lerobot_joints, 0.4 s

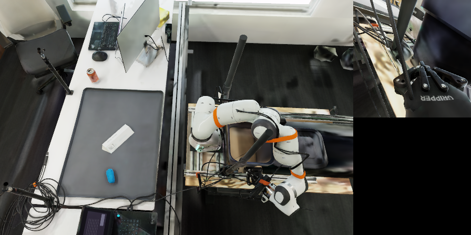R joints -8 -54 142 -101 29 73 -40, 296 -199 54, -57 72 -41, 58 70 42, 0. Camera -118 -581 1463, -3 46 -89, 100 6 0
{"j1.pos": -7.6, "j2.pos": -53.8, "j3.pos": 142.3, "j4.pos": -101.1, "j5.pos": 29.4, "j6.pos": 73.4, "j7.pos": -40.1, "grip.pos": 1}

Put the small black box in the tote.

{"j1.pos": -8.7, "j2.pos": -56.3, "j3.pos": 143.6, "j4.pos": -96.3, "j5.pos": 33.1, "j6.pos": 72.4, "j7.pos": -36.2, "grip.pos": 0}
